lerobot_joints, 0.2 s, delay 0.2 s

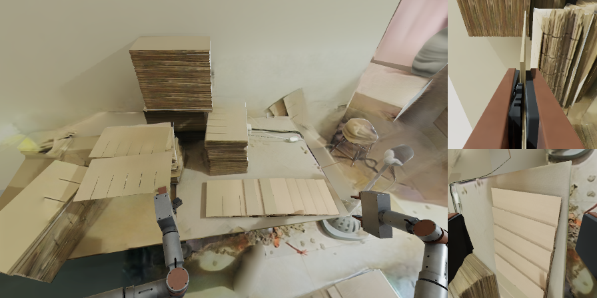R joints -103 91 139 -107 37 65 49, 597 -528 143, 67 3 -74, -74 -3 -67, 68. L joints -86 -97 148 -76 96 91 -12, 575 209 273, 94 33 0, 0 -1 -100, 3. Torso joints 346. Base. Camera 155 -1 897, 71 0 -70, 0 -100 0
{"right_j1.pos": -102.8, "right_j2.pos": 91.0, "right_j3.pos": 139.2, "right_j4.pos": -106.9, "right_j5.pos": 37.2, "right_j6.pos": 65.3, "right_j7.pos": 48.5, "right_grip.pos": 95, "left_j1.pos": -86.2, "left_j2.pos": -97.2, "left_j3.pos": 148.2, "left_j4.pos": -75.9, "left_j5.pos": 96.3, "left_j6.pos": 90.8, "left_j7.pos": -12.2, "left_grip.pos": 4, "t1.pos": 346.2, "forward.pos": 0.0, "left.pos": 0.0, "turn_left.pos": 0.0}

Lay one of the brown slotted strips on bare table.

{"right_j1.pos": -102.8, "right_j2.pos": 91.0, "right_j3.pos": 139.2, "right_j4.pos": -106.9, "right_j5.pos": 37.2, "right_j6.pos": 65.3, "right_j7.pos": 48.5, "right_grip.pos": 95, "left_j1.pos": -82.4, "left_j2.pos": -101.6, "left_j3.pos": 148.8, "left_j4.pos": -70.0, "left_j5.pos": 96.9, "left_j6.pos": 93.9, "left_j7.pos": -15.6, "left_grip.pos": 0, "t1.pos": 346.2, "forward.pos": 0.0, "left.pos": 0.0, "turn_left.pos": 0.0}
